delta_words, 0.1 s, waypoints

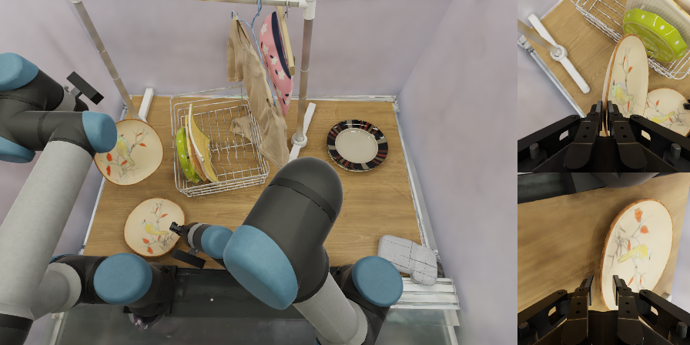R -259 943 292, -55 77 33, -76 -62 20, 25. L -442 675 491, 8 97 22, 75 8 -65, 6. Camera 981, -1 88 47, 100 1 0

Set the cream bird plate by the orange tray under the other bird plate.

R right 4 up 4 near 2 tipright 1 open 14 L up 1 tipaway 0 close 6
